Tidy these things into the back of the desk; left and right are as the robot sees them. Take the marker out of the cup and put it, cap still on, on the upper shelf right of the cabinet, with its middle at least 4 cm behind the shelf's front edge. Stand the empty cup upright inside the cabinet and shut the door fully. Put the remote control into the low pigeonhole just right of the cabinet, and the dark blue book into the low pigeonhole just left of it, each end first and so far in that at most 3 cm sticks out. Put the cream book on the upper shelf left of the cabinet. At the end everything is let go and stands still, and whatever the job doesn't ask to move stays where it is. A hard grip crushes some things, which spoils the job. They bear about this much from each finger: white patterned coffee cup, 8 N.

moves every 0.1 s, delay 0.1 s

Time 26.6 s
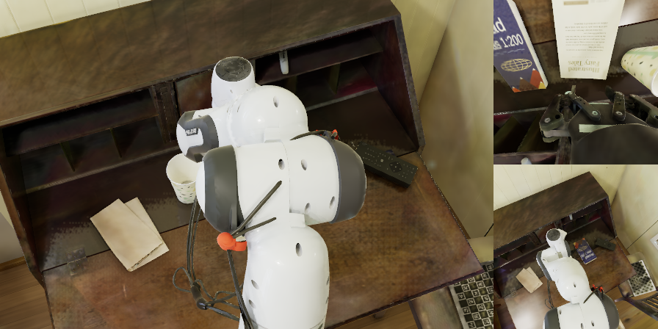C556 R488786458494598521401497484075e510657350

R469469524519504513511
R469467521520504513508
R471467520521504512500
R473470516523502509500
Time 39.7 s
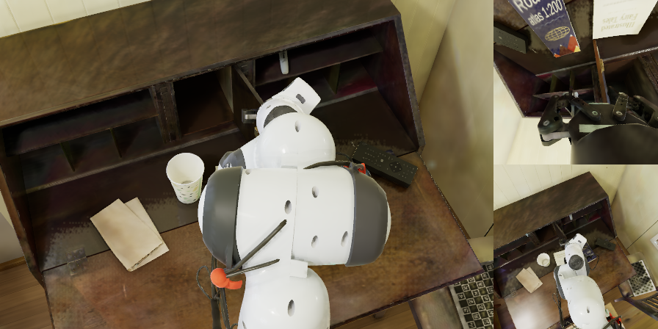C556 R515756461500572569400500500084e513646332

hold
R503496488
R505493476
R500493464500499500500
R494493456500498500500
R481497456501495500500
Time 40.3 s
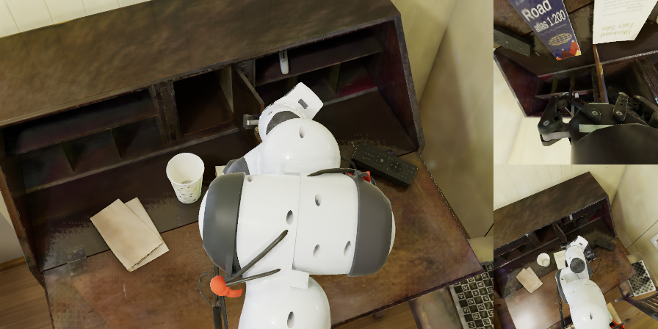C556 R515755454500573568400501498084e513644327

R471501458501494501500
R474502470502495501500
R472504473502494501500
R470505474502493501500
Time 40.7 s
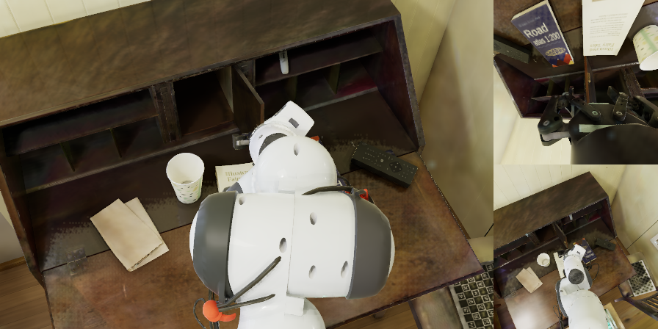C556 R508757443496573568400501493084e511641321

R475503480502494500500
R471504479502493500500
R468504477502492500500
R474503482502494500500
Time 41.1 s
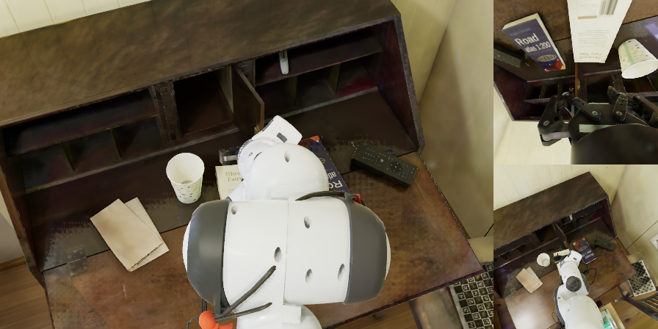C556 R498760435490574567401500486084e509641319

R471506481502493499500
R469508481502492499500
R474506486503493499500
R473509487502492499500
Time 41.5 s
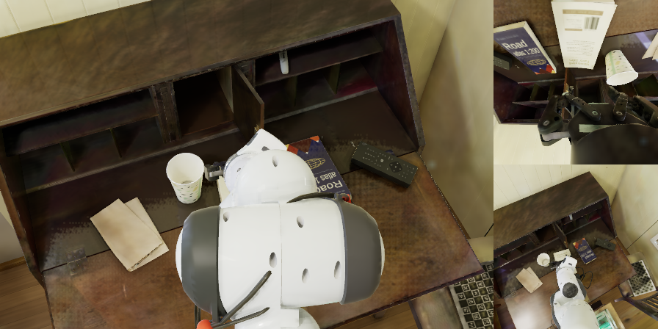C556 R490763428485574566402500478084e508641318

R472512488502491499500
R468518490501490500500
R465523491501489500500
R475519497501492500500
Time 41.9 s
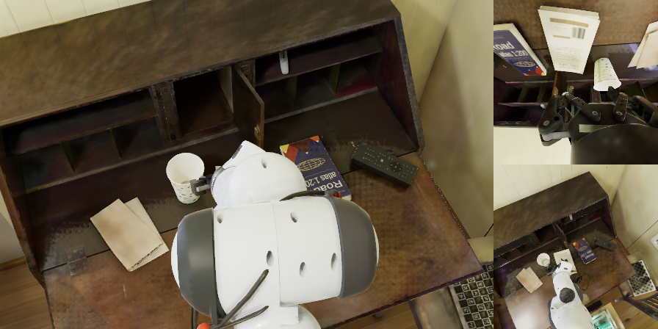C556 R481768423480575563405501469084e507641320

R477520500501493500500
R479519503501493500500
R478518504501493501500
R482514506501495501500
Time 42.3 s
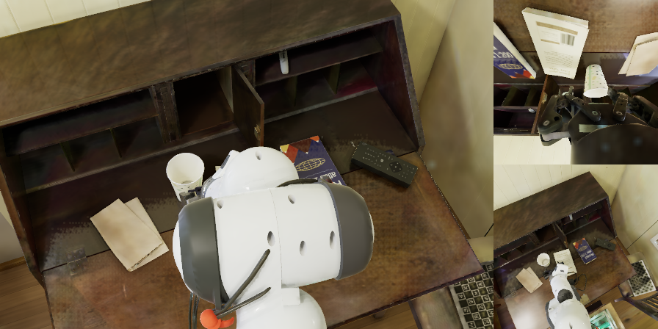C556 R476772420477576561407500464084e507643325

R484512508502495501500
R485510510502495501500
R485510510502496500500
R485509510502496500500
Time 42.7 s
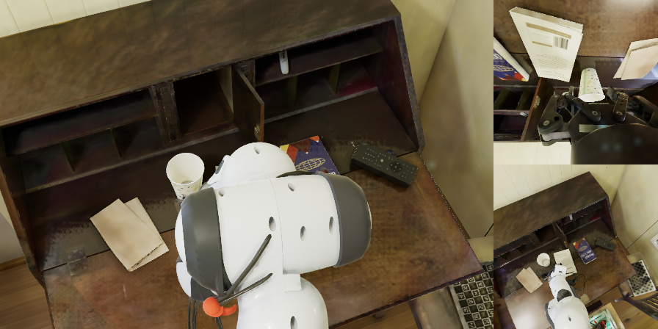C556 R473776419474577559408500460084e507644328

R486508510502496501500
R487508510502496501500
R488508510502497501500
R488507509502497501500
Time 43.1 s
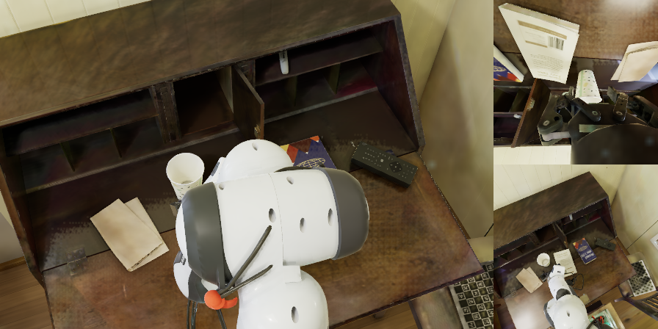C556 R471778419473577558409500458084e507645331

R490505510502497501500
R492503510503498501500
R493502511503498500500
R494501511503498500500
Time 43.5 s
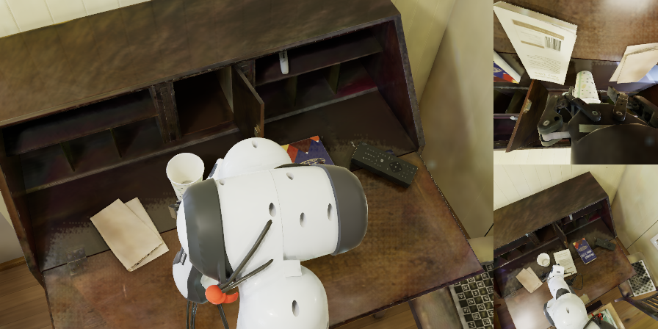C556 R470779419472577557410499456084e507646332

R494501511503499500500
R495501511
R496502510
R498502507
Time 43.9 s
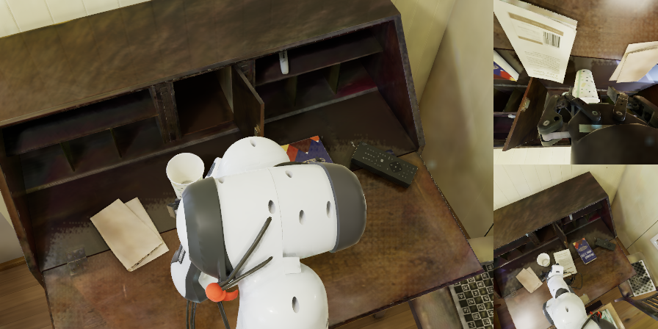C556 R469779420471576558411500455084e507646334

R500502504
R502501502
hold
R501499499
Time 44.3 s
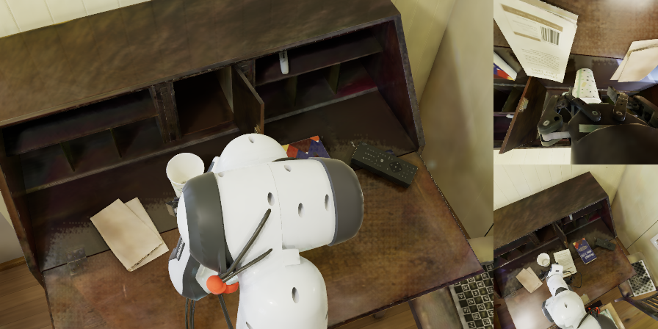C556 R468780422471576559411500455084e507647336

R500498499
R500498498
R500498499
R501498499
R501498499
R501498499
R501498499
R501498499
R501498499
R501499498
R501499498
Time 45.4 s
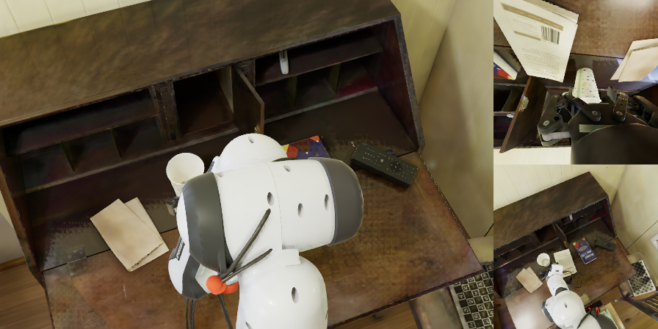C556 R468779422471575559411501455084e507647335

R501500498
R501501497
R501501498
R501501498
hold
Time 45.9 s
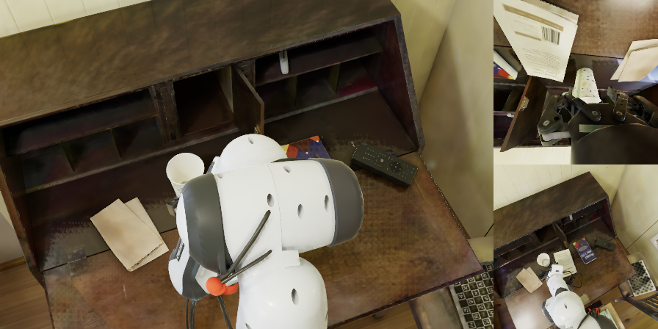C556 R469779422471575559411501455084e506647335

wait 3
R497506507501500501500
R494512513502500502500
R491516519503500503500
R487520525504499503500
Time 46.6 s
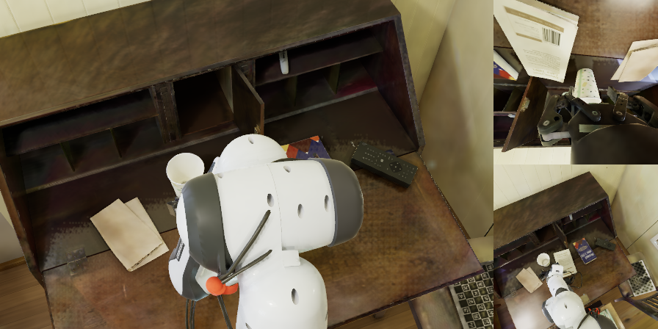C556 R469779422471575560410500456084e506648337

R485521528505499503500
R484521530505499502500
R485519528504499502500
R486517527504499501500
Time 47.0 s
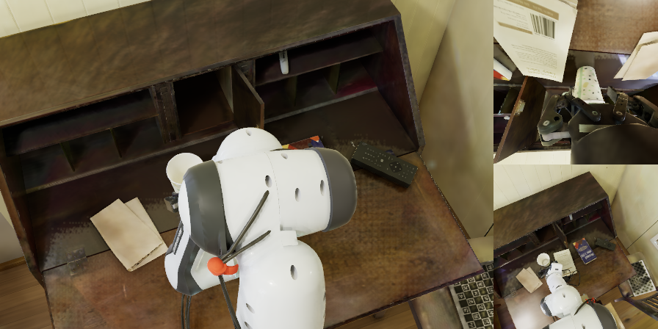C556 R465783429469573562410499457084e506653344

R487513525503499501500
R488511523503499500500
R491509518
R494509513
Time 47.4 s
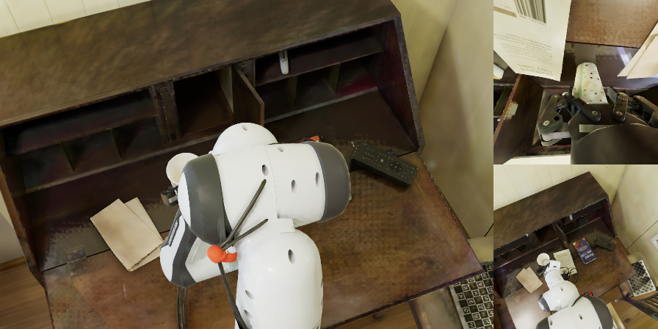C556 R463784433469572563410499457084e505655347

R495506511
R495502512
R494498512
R494496511
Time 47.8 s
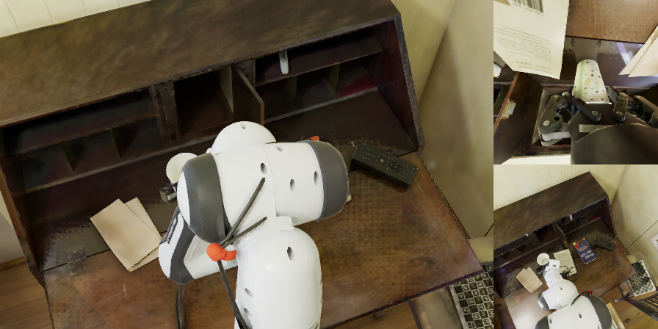C556 R462783435469571564410499457084e505655348

R495494508
R495491506
R496483504
R496476502
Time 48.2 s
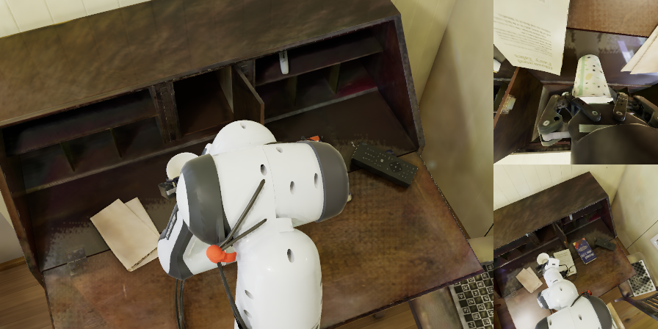C556 R462781436469570564410500456084e505654346

R496470501
R497468498
R499477496
R501488494
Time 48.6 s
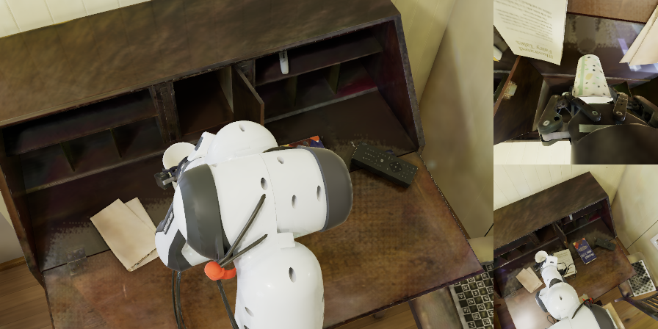C556 R461772438469570565410501456084e505650340

R501497494
R500502495
R499503496
R498503497
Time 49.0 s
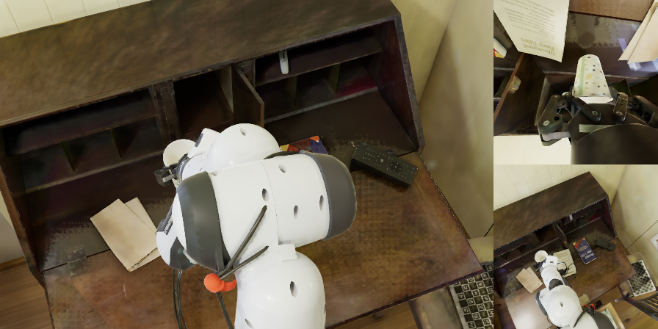C556 R462770437470570564410501456084e505648337

R498502498
hold
hold
hold
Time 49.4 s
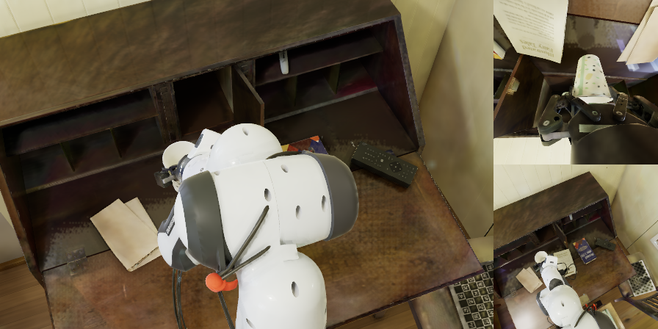C556 R461771436469571563410500456084e506648337

hold
hold
R509500512500502500500
R519500522500505500500
R526500532500507500500
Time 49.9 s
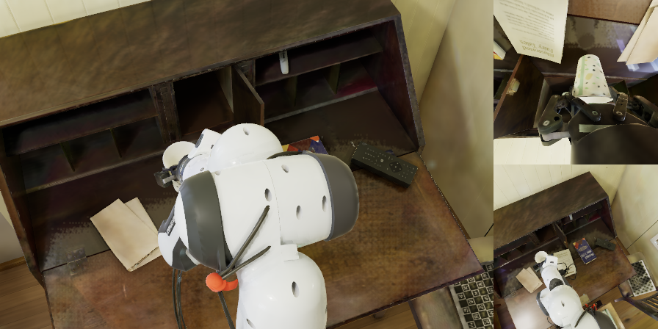C556 R463771437470571563410500457084e506648337

R529500539501508500500
R527503544501508500500
R524507547500508501500
R519511551500507501500
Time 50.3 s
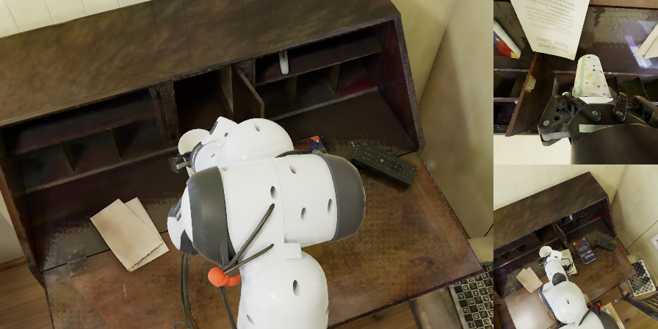C556 R472769447475571566407501464084e508649339

R515514554500507501500
R509516557500506501500
R503517558500505501500
R496517558501503500500
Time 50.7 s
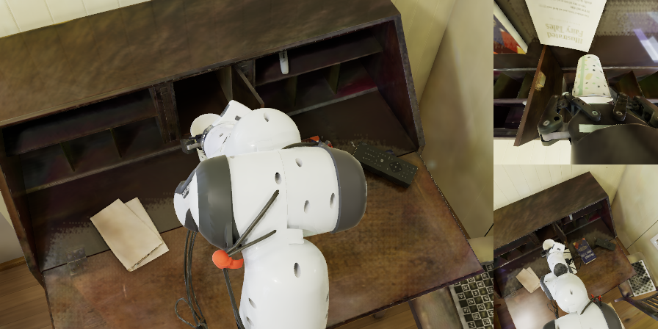C556 R477771461479571567404499471084e509654346

R491517557
R487517556
R485517555
R488515543
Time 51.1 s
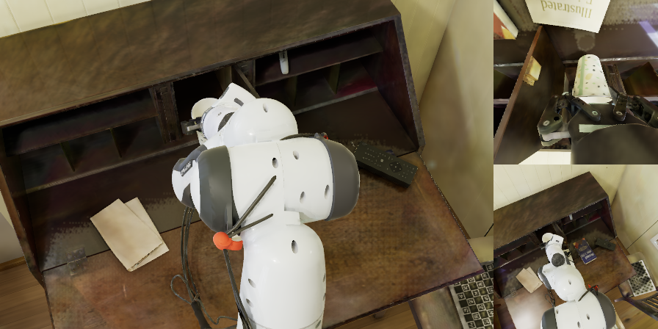C556 R475772474479571567404498472084e508660353

R489515540
R490515536
R491514534
R492513529
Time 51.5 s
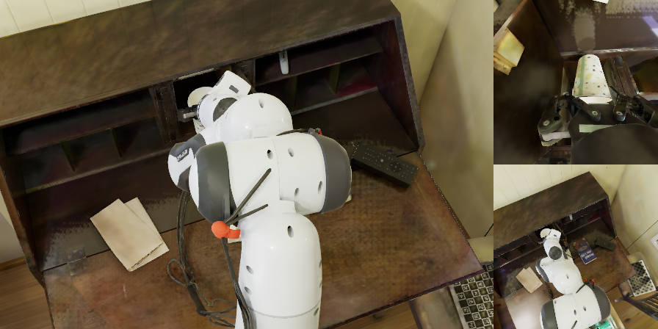C556 R473773483479571567404498472084e507664358

R494516523
R495519519
R496518514
R497519511
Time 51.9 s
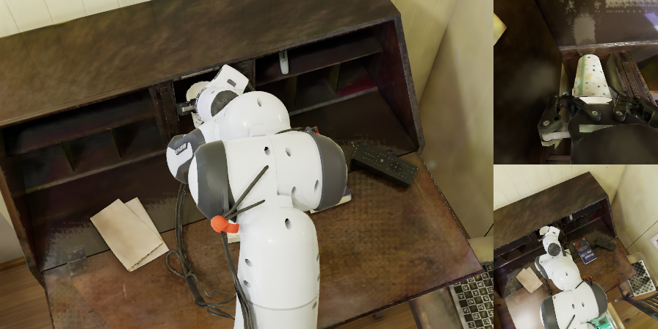C556 R472775486479571567404498472084e507667360

R497520509
R497519508
R497519507
R497519507
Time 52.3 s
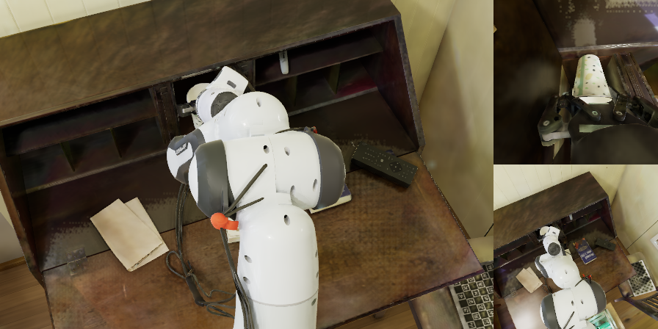C556 R472778486479571567404498472084e507669361

R497518507
R498516507
R498513507
R498511507
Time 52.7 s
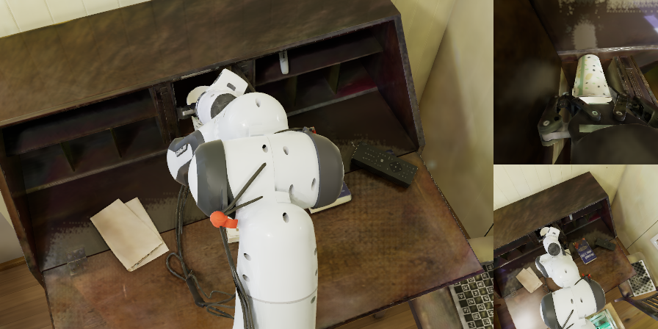C556 R472780486479572566404498472084e506670362

R498510507
R498510507
R497509506
R498507505
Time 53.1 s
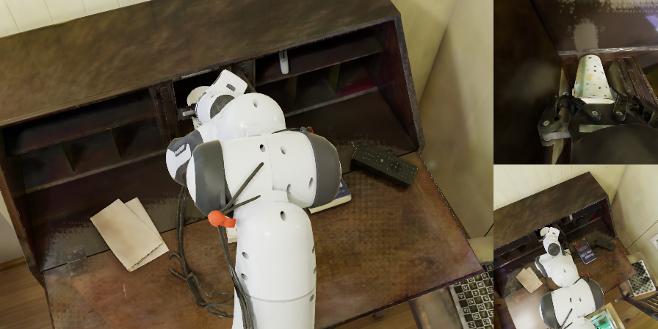C556 R471781487480571567404500472084e505671363

R499503503
R500500502
R499497501
R499497501
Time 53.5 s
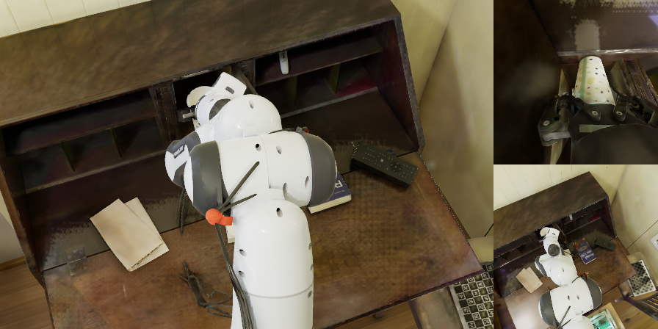C556 R472783488480571568404501471084e504673364

R500501498
R501505495
R503509490
R505513485
R508517476
R511519468
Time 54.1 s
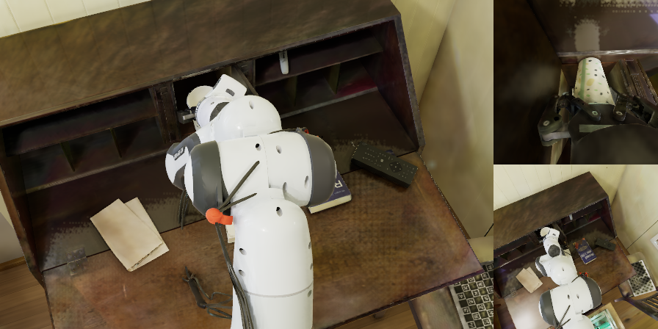C556 R472785486480569569404501471084e505673365

R514520460
R514515458
R514509460
R511503468
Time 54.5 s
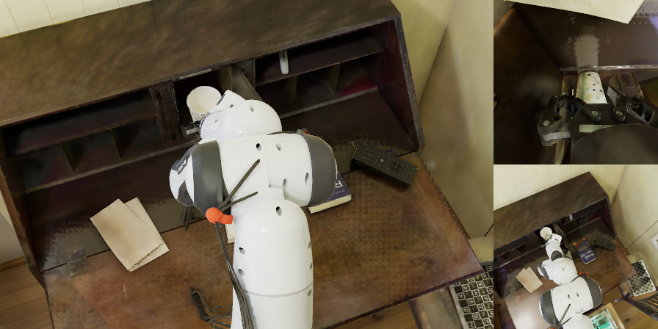C556 R474791479480570569404500472084e505674365

R511499471
R510497473
R510496473
R509495473
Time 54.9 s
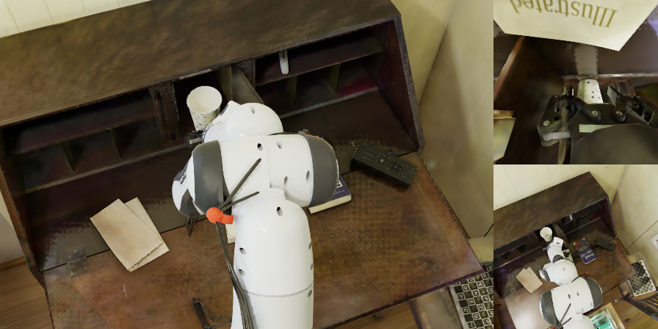C556 R476792475480570569404500472084e505673365

R509495474
R509495475
R508495475
R508495476
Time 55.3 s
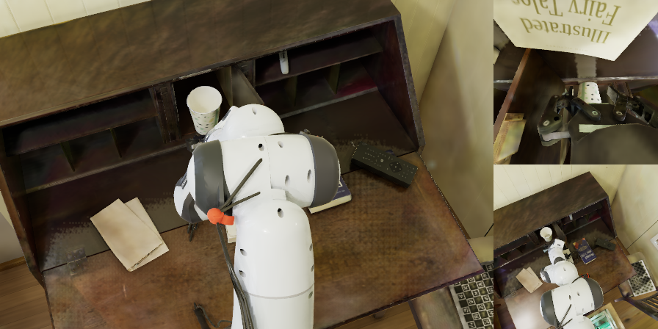C556 R477793472481570569404500473084e506672364

R506495478
R505494481
R505494483
R505493485
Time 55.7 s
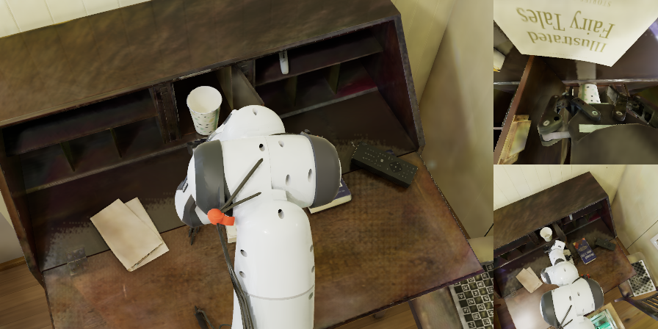C556 R478793470481570569404500473084e506671363

R504493485
R504494487
R502496489
R499499493
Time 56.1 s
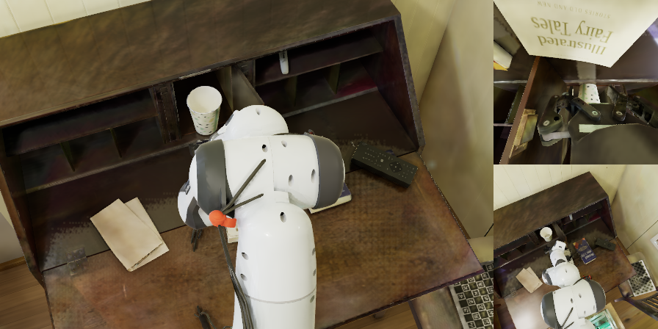C556 R479791468481570568404502471084e507669362

R497501496
R497502500
R498502502
R499502503
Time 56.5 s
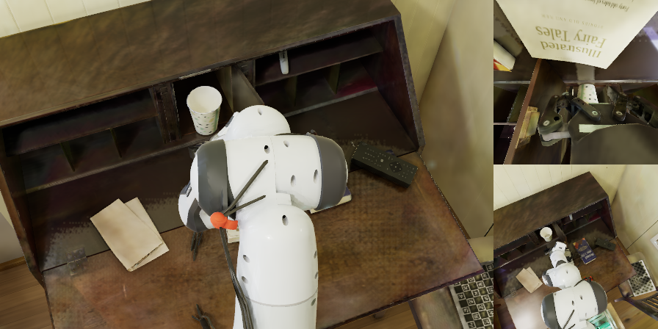C556 R479791466480571568404501471084e507668361

R500502503
R500502503
R500502503
R500502503
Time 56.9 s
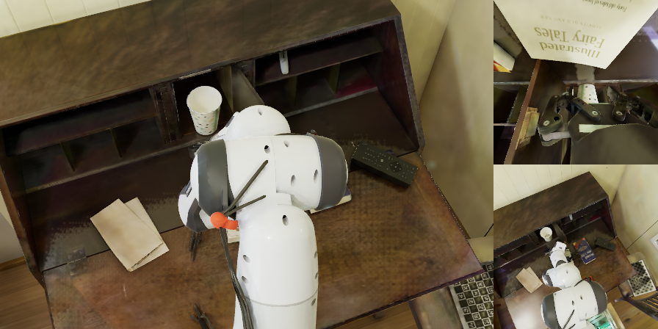C556 R479791466480571568404500471084e507668361

R499501503
R499501503
R499501503
R499502502
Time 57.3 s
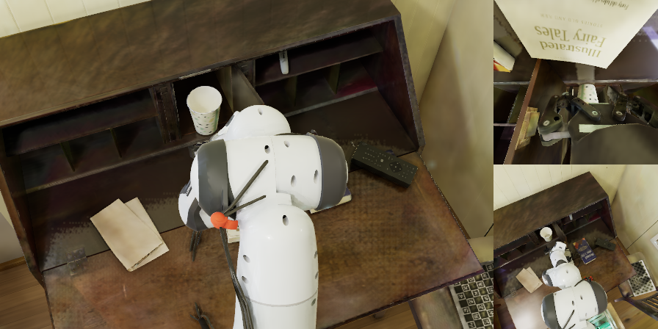C556 R479791467480571568404500471084e507668361

R499502501
R499502501
R499502500
hold
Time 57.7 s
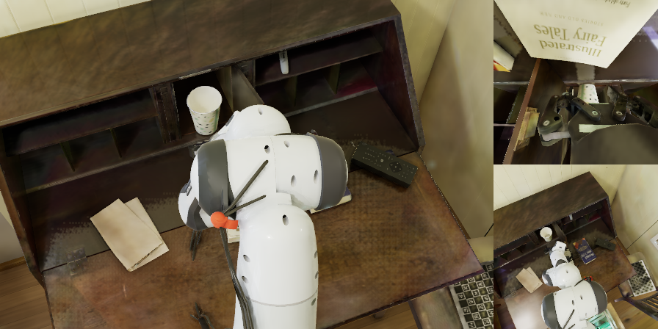C556 R479791467480571567404500471084e507668361

hold
hold
hold
hold
R500499500500501500460
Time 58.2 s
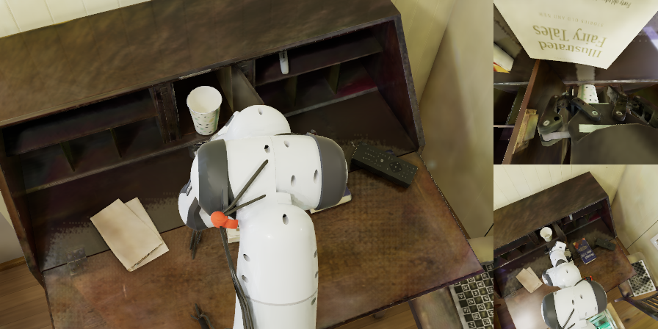C556 R479791467480571567404500471083e507669361

R500499500500501500460
R500499500500501500460
R500499500500500500460
R500499500500500500465
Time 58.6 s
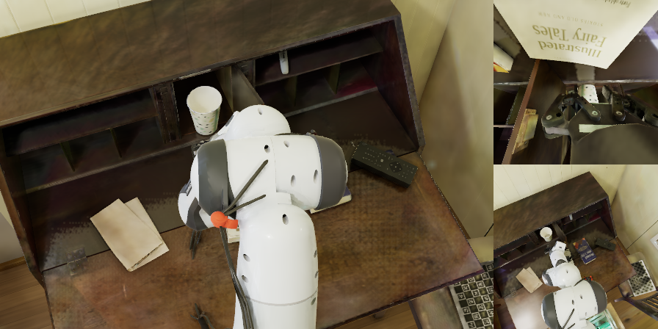C556 R479791467480571567404500471050e507669361

R501499500500501500474
R501499500500501500483
R501499500500500500492
hold
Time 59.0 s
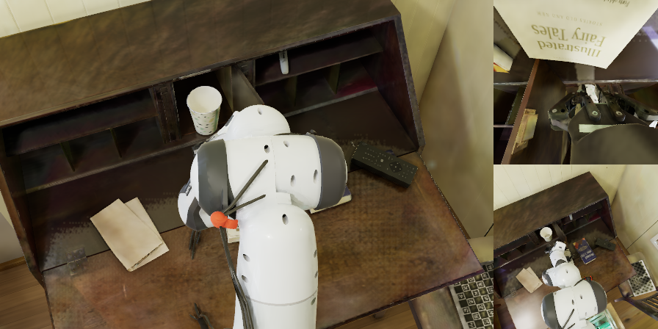C556 R478791467480571567404500472028e507669362

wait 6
R497502507
R494505515
R490508522
R487512526
R486513527
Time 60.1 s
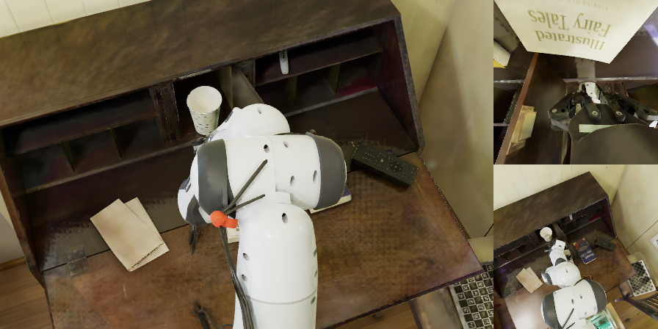C556 R477791471480571568404500471028e507670363

R487513527
R489511526
R491510526
R492509526
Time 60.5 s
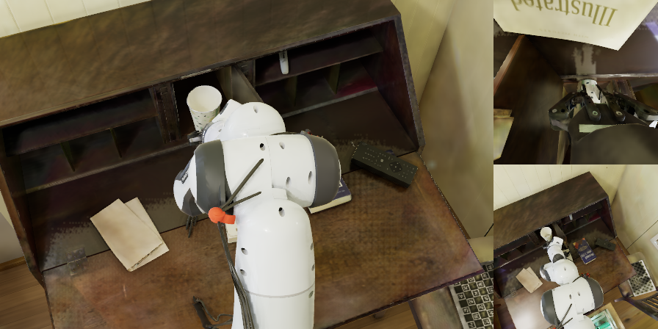C556 R474792479479571568404500471028e506674365

R492509526
R491509525
R491509525
R490509525
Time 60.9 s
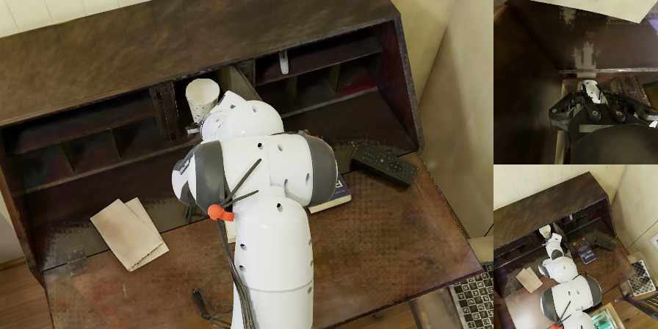C556 R473792484479571568404500471028e505677367

R491509525
R491509526
R491509526
R492509519
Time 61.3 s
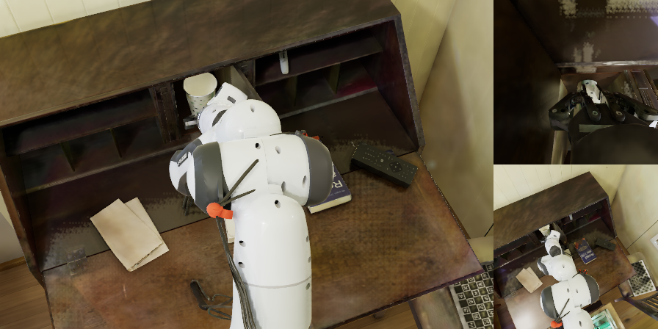C556 R472792491480571568404500471028e504680369

R494509513
R497503497
R502500480
R504500478
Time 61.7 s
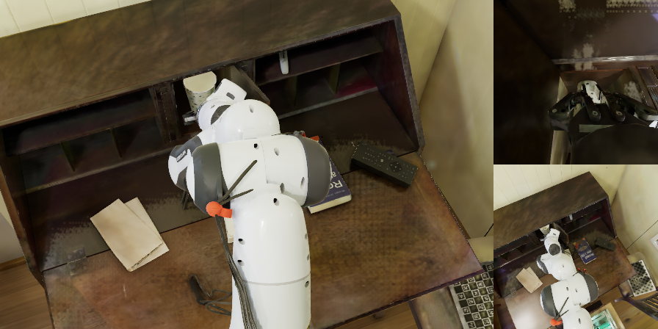C556 R471793492480571568404500472028e504681369

R508495466
R512490457
R511490462
R513487457
